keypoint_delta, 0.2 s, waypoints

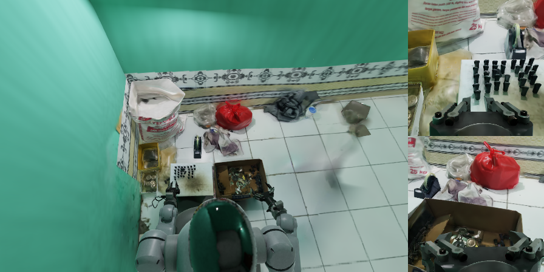R 347 1279 283, -27 55 79, 94 -2 33, 97. L -206 1374 326, -3 66 75, 100 1 3, 22. Camera 1534, 0 90 44, 100 0 0

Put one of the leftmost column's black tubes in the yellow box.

L500508509496500499505500499
